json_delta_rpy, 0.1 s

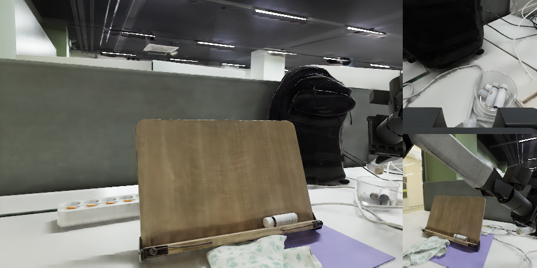R 438 -376 153, 73 -50 -46, -60 -80 -8, 17. Camera -9 322 281, 91 -41 -10, -40 -91 3

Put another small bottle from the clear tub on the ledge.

{"arm": {"position": {"x": -14.1, "y": 24.6, "z": 0.7}, "rotation": {"roll": -0.3, "pitch": 1.8, "yaw": 6.6}, "grip": 0.03}}
